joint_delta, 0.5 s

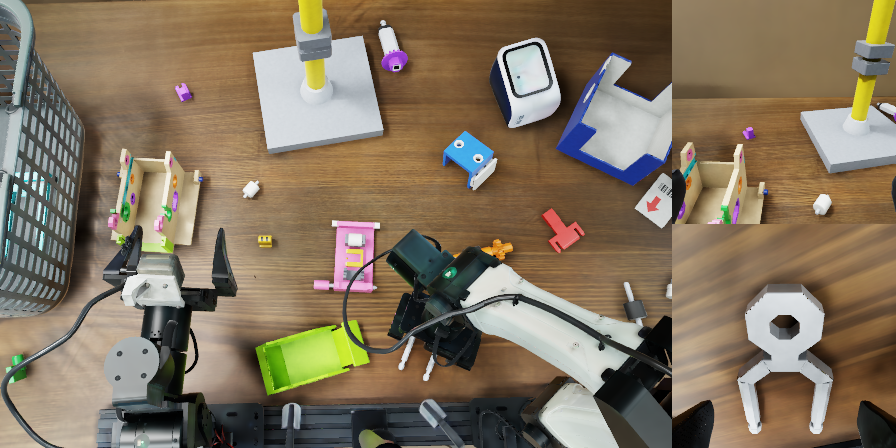R joints 42 87 40 -49 -13 66, 113 -94 30, -23 10 -97, -42 -91 1, 74. L joints 2 1 1 -5 5 -1, 244 243 195, 100 -6 -6, -6 -100 0, 104. Camera 44 41 903, 29 0 -96, -2 -100 0

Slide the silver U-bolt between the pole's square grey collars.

R495497489503491494499
